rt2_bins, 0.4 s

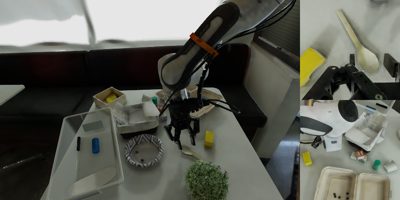R 466 94 35, -45 28 -84, 54 84 -1, 49. Camera 291 481 544, 54 -61 -57, -78 -63 -7

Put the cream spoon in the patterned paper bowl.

0 116 131 129 108 92 170 115
